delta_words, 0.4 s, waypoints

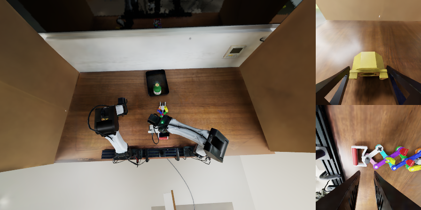R 32 810 120, 2 100 3, -7 -3 100, 29. L -419 876 251, -87 48 -8, -9 0 100, 79. Camera 910, -1 93 37, 100 1 0

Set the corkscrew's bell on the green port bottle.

R left 1 up 2 away 1 tipaway 0 open 1 L right 0 close 40
